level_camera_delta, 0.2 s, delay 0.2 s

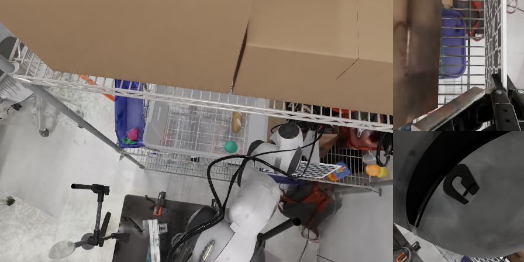R 431 1153 199, 35 92 -16, -12 -12 -98, 4. Camera 1328, 0 96 29, 100 0 0

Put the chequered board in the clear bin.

R495496494501502499496
